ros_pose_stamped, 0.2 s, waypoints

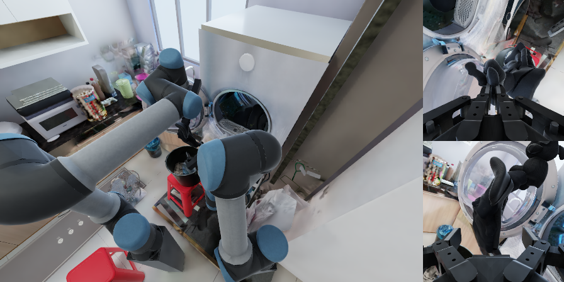R 401 78 71, 88 44 -17, 46 -74 49, 85. L 517 121 247, 33 -5 -94, -93 15 -34, 6. Camera -128 -27 752, 65 2 -76, 6 -100 3
right_pose: {position: {x: 0.4006, y: 0.0779, z: 0.0714}, orientation: {x: 0.676, y: 0.360, z: 0.643, w: 0.018}}
right_gripper: {position: 0.0850}
left_pose: {position: {x: 0.5173, y: 0.1214, z: 0.2475}, orientation: {x: -0.640, y: 0.749, z: -0.130, w: 0.112}}
left_gripper: {position: 0.0056}

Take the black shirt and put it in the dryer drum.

right_pose: {position: {x: 0.4327, y: 0.1015, z: 0.0609}, orientation: {x: 0.677, y: 0.360, z: 0.642, w: 0.018}}
left_pose: {position: {x: 0.5173, y: 0.1214, z: 0.2475}, orientation: {x: -0.640, y: 0.749, z: -0.131, w: 0.112}}
left_gripper: {position: 0.0000}
